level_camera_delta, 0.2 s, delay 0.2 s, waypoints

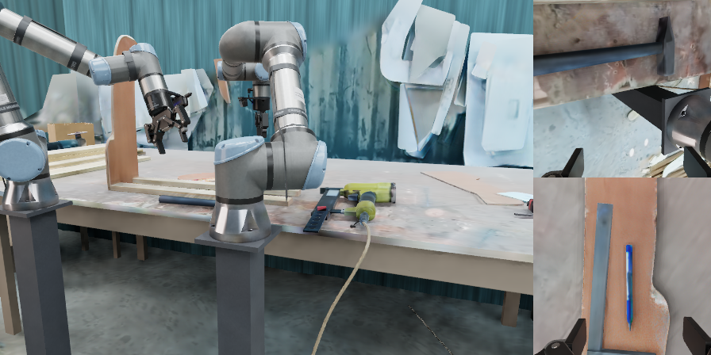R -22 159 1688, 0 100 0, -23 0 97, 87. L -267 139 1123, 34 89 -30, 82 -43 -37, 88. Camera 328, 0 20 98, 100 0 0

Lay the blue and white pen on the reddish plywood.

done
